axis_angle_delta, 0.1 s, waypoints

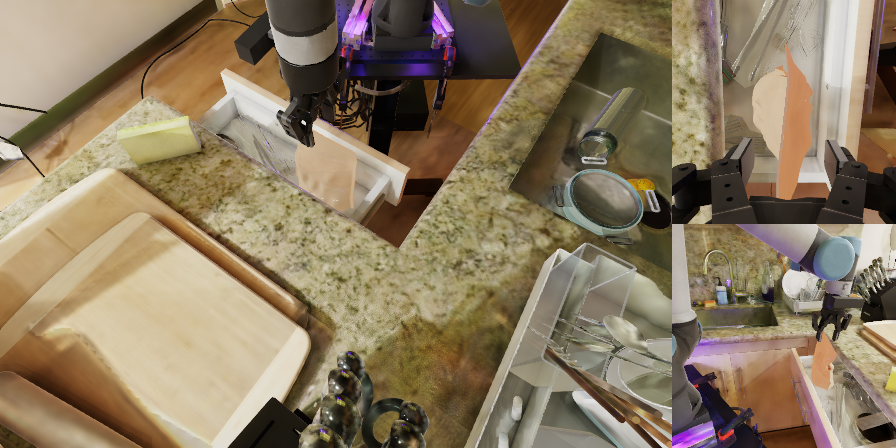R 468 -193 77, -6 5 -100, -83 56 7, 50. Camera 878 -167 537, -45 0 -89, 0 100 0

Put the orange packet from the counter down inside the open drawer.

position: 0.1 -0.1 5.8; rotation: -0.34 -0.43 0.84 1.2; gripper: 5.0
